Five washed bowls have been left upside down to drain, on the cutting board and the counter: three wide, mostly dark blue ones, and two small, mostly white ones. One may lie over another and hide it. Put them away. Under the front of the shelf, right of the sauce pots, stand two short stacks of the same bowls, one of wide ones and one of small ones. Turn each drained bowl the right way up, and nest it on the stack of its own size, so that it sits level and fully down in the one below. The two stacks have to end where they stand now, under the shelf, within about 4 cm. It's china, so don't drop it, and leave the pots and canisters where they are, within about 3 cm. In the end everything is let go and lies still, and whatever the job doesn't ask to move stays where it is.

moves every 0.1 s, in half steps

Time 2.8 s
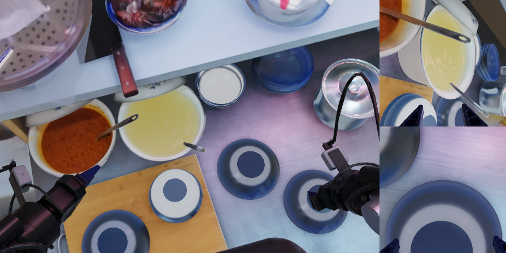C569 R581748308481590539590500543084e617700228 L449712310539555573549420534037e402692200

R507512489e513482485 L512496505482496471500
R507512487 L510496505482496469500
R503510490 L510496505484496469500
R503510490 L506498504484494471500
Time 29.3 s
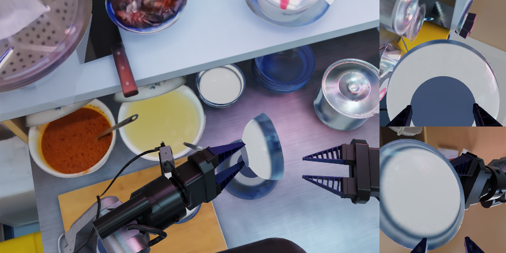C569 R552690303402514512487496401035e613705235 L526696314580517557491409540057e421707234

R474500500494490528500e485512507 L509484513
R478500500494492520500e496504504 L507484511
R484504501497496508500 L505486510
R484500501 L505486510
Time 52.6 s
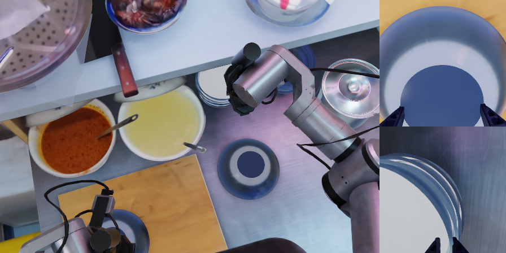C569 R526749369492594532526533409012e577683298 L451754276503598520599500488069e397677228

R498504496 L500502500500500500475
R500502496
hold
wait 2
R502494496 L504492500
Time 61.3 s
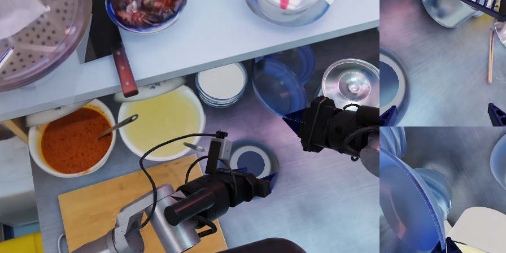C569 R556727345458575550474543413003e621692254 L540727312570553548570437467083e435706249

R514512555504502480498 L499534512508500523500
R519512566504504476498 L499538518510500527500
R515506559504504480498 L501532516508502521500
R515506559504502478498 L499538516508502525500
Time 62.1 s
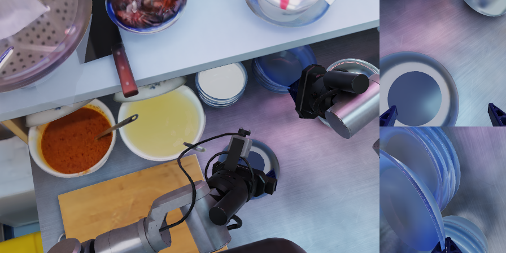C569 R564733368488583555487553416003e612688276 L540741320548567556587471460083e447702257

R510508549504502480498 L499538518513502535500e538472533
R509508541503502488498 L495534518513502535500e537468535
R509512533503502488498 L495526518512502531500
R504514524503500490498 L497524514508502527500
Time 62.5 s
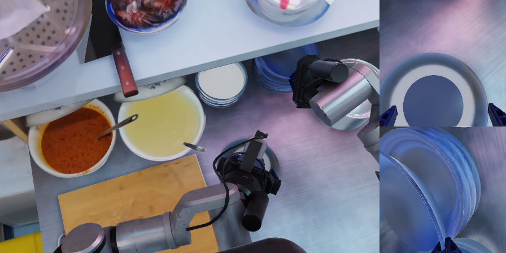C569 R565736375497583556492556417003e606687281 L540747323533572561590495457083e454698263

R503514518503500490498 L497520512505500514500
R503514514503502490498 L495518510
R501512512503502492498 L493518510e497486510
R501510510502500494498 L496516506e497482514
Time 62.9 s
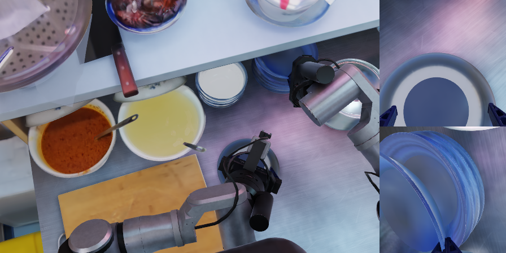C569 R566739378502582557495557418003e604688283 L540750325531572562590498457083e457696264

R501506508 L493512510
R500506506 L493514508
R502502506 L494510504
R502504504 L496508502
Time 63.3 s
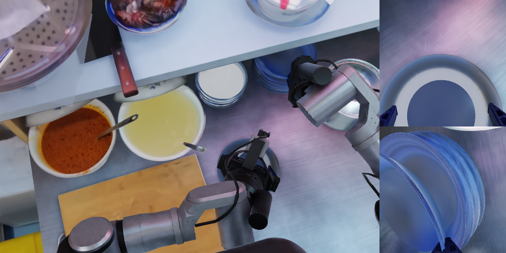C569 R566741378503582557495557418003e603689283 L540752326531572562590498457083e457695265

R502506504 L498510504e499486510
R502506502 L498510504e499482512
R502504502 L493506508
R502502504 L494508504
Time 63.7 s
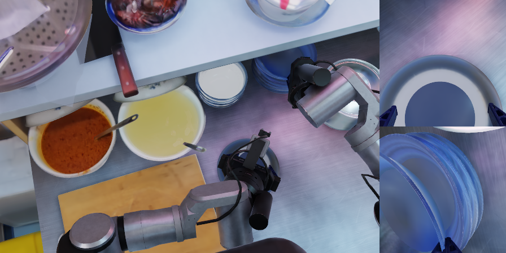C569 R566742378503582557495557418003e603689283 L540753327531572562590498457083e457693266

R502502504 L494506502
R502500504 L494504502
R502498502 L496504502
R502498502 L494504502
R502496502 L494504502
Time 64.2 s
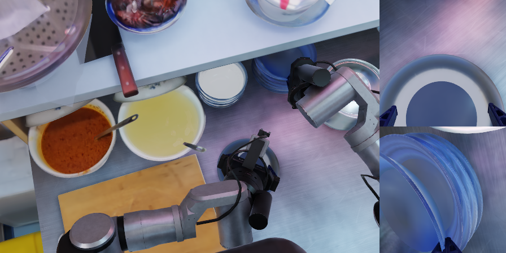C569 R566743378503582557495557418003e603690283 L540753327531572562590499457083e457693266

R502496502 L496502502
R502498502
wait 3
R504504502 L498510498
R508508503500502502498 L498518496
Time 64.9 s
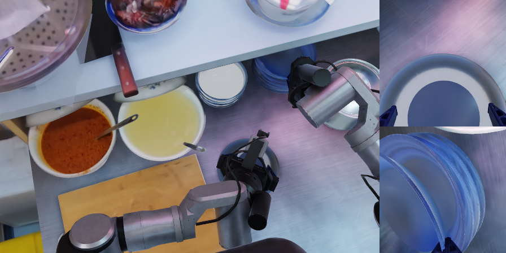C569 R566742379503582558495558419003e603690282 L539754327530572563590499457083e457693266

R506508500 L498514494
R504508498502500502498 L500510496
R502508500502498504498 L502510496
R504510498502500504498 L500514496e502492506
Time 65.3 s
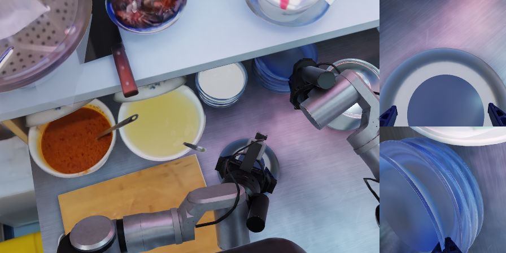C569 R568744379501581558494558419003e604690281 L539757326530572563591499458083e457694265

R504508500 L502512496e503490508
R502508500 L500504502
R498506500 L500504502
R498508500 L502506502
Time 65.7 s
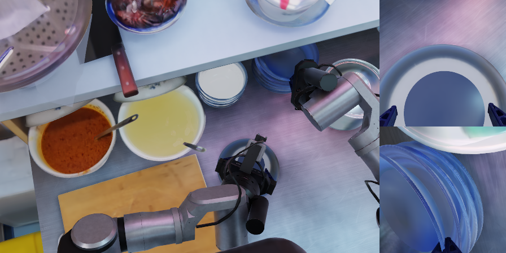C569 R568745379501581559493559419003e604691280 L539759326530572563590499457083e457693266

R496508498 L502506500
R498502498500500502514 L504504498500502500460
R496498500500500502511 L504502498500502500460
R496498500498500502507 L502502498500500502474
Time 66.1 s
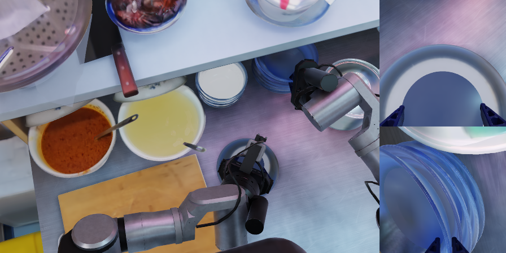C569 R568745379501580559493559420013e604691280 L539759326531572563590499457069e457693266

R498502498 L500500498500500502475e504490506
R500504496 L500502498500500500475e502490506
R498504496
R498504496
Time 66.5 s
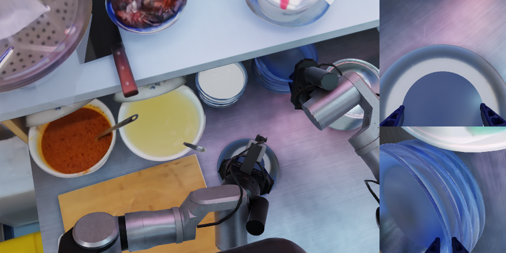C569 R568745379500581559493559419013e604691280 L539759326531572563590499457069e457692267

R498504498
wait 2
R498494494 L498492498
R499488490 L496482496
R502470476 L493462489499496486490
R501456464502498502500 L491444485500492472490
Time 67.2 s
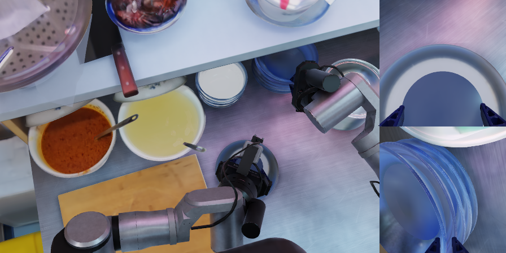C569 R568741375500581558492558419013e607690278 L537755324533571563591494459069e452692266

R500446446501496512500 L485440481499490466490
R502446428498496522500 L486440477499490462490
R505454430498496522523 L490444479499490464490
R503462436500496522523 L492452479498492470490
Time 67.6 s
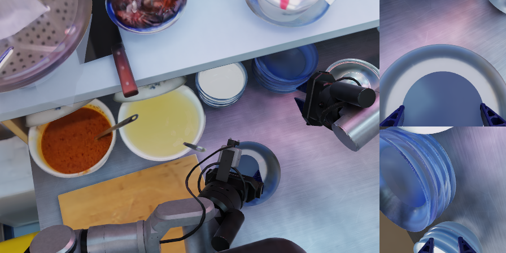C569 R567731361486581557486555418028e617687268 L533746319544563564590472466069e439695261

R502468446500496522512 L493456485500494474490
R504470444498496520500 L491456487500494472490
R507466442500496522500 L491454487498492470490
R506468446500498520500e517510439 L493456489498492474490
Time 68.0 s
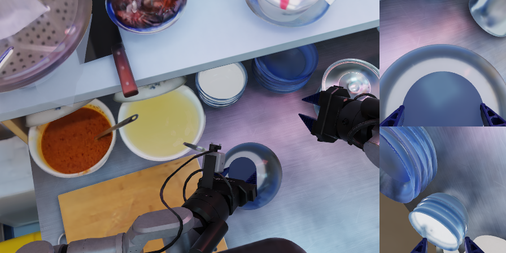C569 R567725349470578556480552417035e624687255 L530739316551555566585455472069e431698254

R506470446498498520500e509514440 L495454492500492474490
R501466440498496522500 L494450494500492472490
R504468446498498520500 L494456494500492474490
R504470446500498520500 L494454496500492474490e485522461
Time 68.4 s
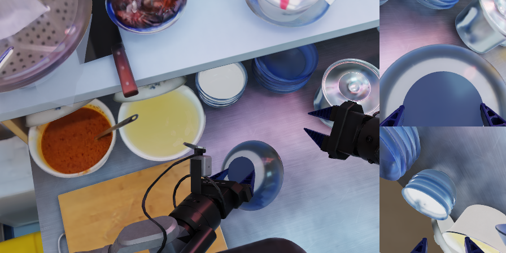C569 R567718337457573553474547415035e625689243 L529731314556547569577441477069e426701247

R505468440500496522500 L496452496500492472490
R506470444498498522500 L496452500500492472490
R506470446498498520500 L498454502500492472490
R505468442498496522500 L496452504500492472490
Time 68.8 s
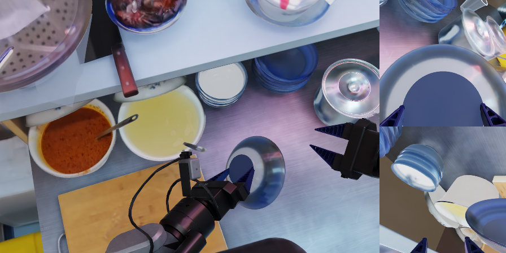C569 R567711325443565551470541414035e624692231 L528724313560536571566427483069e424706239

R506470446498498520500 L498454502500494474490
R504470446498498520500 L500452504500492474490
R501466440498496522500 L500452506500490472490
R504470446498498520500 L504452506500492474490
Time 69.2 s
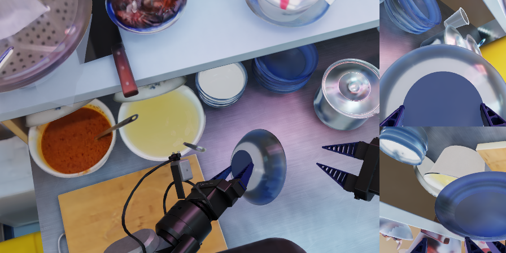C569 R567704312432555548466534412035e620695220 L527717313561527575553416487069e425710233

R500470448500498520500 L504454506500492474490
R492468443498498524500 L503448508500492470490
R494472451498498520500 L503456508500494474490
R481474456498496522500 L503450510500492470490e535530465
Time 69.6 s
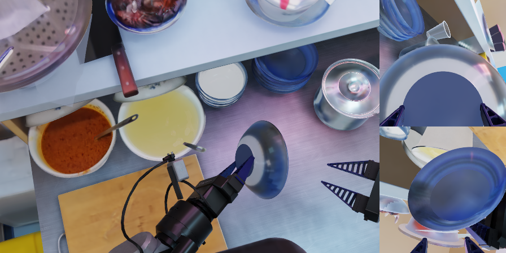C569 R565697301422543546463527411035e615698212 L528709314561517578537407491069e429714228

R467470455498496530500 L505444510501488464490e550538454
R458480473498494532500 L501452510499486460490
R455490490498494532500 L501460508497488460490
R456492503497494534500 L499468508499490466490
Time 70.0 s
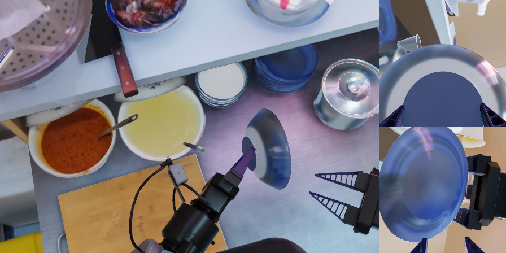C569 R556693296412525541462516409035e607703209 L529701316557502582512401494069e440721218

R461494509497494534500 L499468508500490470490
R467496509497494534500 L499474508499494482490
R471498508497494534500 L500474506501498492490
R477500506498496526500 L500472506
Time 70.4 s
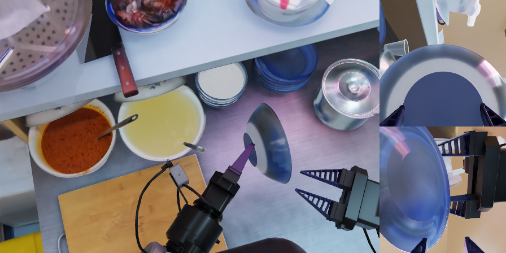C569 R550693298407504537463506407035e600709212 L530698317553498585502400496069e446723214

R481500507498498520500 L502468504
R484498505499498510500 L500472504
R486500505e510492497 L500472504
R488500505e517488493 L500472504e490494523
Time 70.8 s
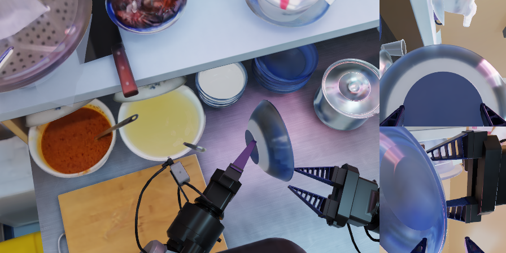C569 R546692299407498536464503407035e598711212 L530695317553498585502400496069e446722216

R488502501 L500472504e488494525
R488500501 L502478502
R490502503 L502480500
R490502505 L500484500
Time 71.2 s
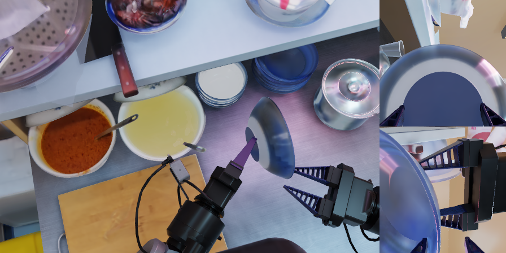C569 R544692299407498536464503407035e599710212 L530693318553498585502400496069e445722219

R490500505e510492497 L500486500
R492500503e514490495 L500486500
R494502500 L500486500e489494515
L500488500e489494515
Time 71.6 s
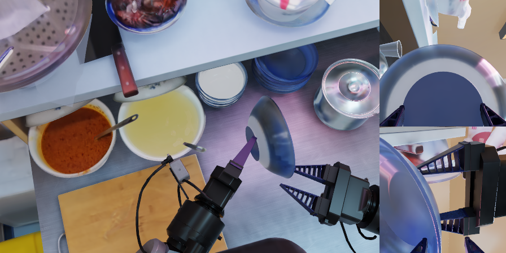C569 R543692300407498536464503407035e601709212 L530693318553497585501400496069e444721220

L502492500
L500494500
hold
hold
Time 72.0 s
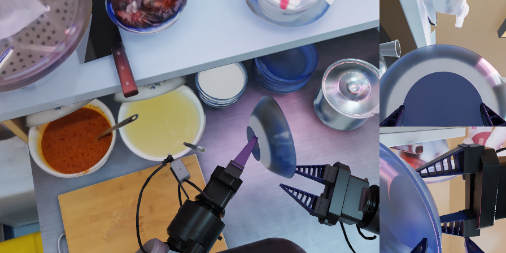C569 R543692300407498536464503407035e601709212 L530692318553496584501400495069e443721221

hold
R504500502496496500479
R510502507490494499479
R506500506492496499475
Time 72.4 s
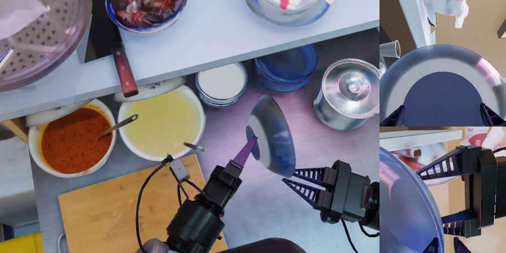C569 R544693301406500534466499406010e603708214 L530692318553496585501400495069e443721221

R502498502498498500484
hold
Le493496508
L500502500500500500516e491496507
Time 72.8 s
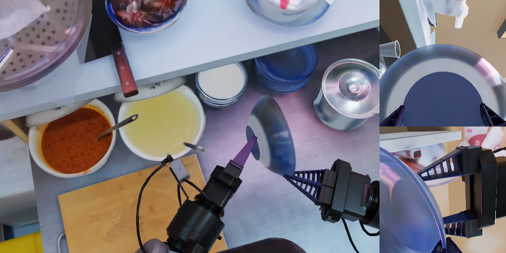C569 R544693301406500533467498406003e604708214 L530691318553496585501400495070e442721222

L500502498500500500516
R506500502 L494502498498500500512
R510500505500500498498 L488504497
R514512521503504486498 L474502496
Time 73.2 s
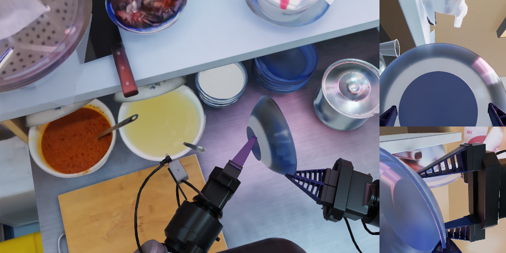C569 R545694302406503533467500406003e605707216 L529691317554496584500400495083e440720221

R517522535504506474498 L464500493
R517530545504506468498 L463498491
R514534549505506464498 L465496491
R512536551505506464498 L468496494
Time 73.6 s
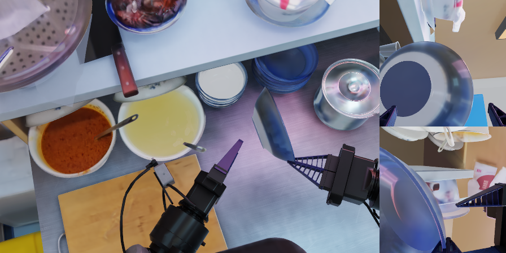C569 R549701311411525538464511407003e613703222 L522690315554496584501400495083e434718219

R510536549505506464498 L470498496
R508536549505506464498 L474498496
R508536549505504464498 L478498496
R506536549505504464498 L482498497
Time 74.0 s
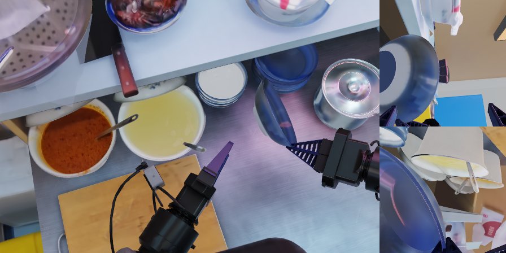C569 R551710322423547543464523410003e619698231 L518689314554496584501400495083e429717217

R506536551507506462498 L484500497
R506534553507504462498 L486502499
R508530553505504464498 L486502499
R509530559505506464498 L486500499
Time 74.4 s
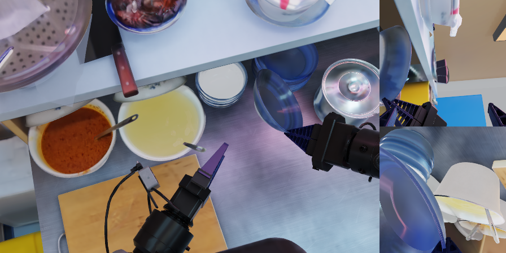C569 R554718333441566547469536412003e624692242 L515688313554496584501400495083e427716216

R509530561507506464498 L486500499
R511524563506504470498 L488502499
R513522565504502474498 L492502501
R514518555502502480498 L494502502
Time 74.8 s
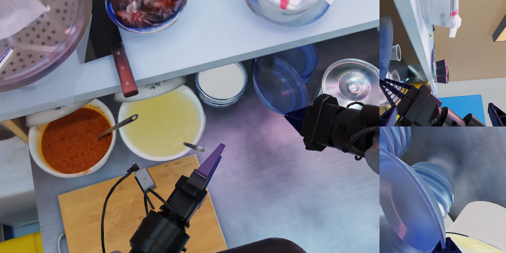C569 R557724346458575551475544414003e624687255 L514688312554496584500400495083e426715215

R514512555502504480498 L496502502
R519510564504504476498 L496504502
R515506559506502480498 L496504502
R515508559504504478498 L496504502
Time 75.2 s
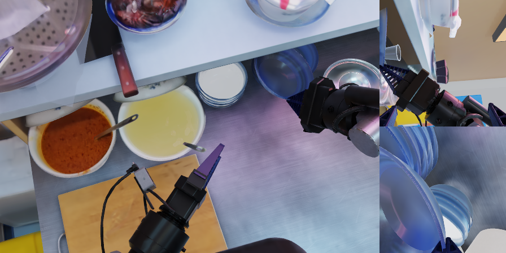C569 R560727357471580553480549415003e620685266 L514688312554496584500400495083e425715215

R519508566504504472498
R512500551504502480498
R509504545504504480498
R512510553504504474498
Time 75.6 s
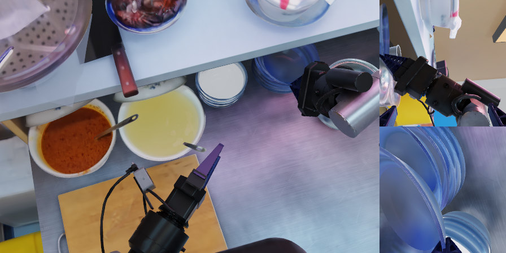C569 R564728368488582555487554417003e614683276 L513688313553496584500400495083e425715215

R508510549504502480498
R509510541503502486498
R508516531501502490498
R506516527501502490498
